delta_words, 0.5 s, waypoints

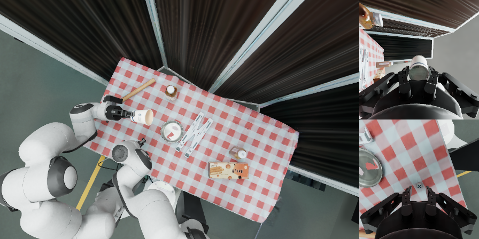R -236 1079 -100, 0 100 0, -77 0 -63, 42. L -203 874 63, 91 -40 -11, -40 -92 6, 55. Camera 1143, 0 100 5, 100 0 0

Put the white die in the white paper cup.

R down 4 away 2 tipaway 0 close 1 L up 1
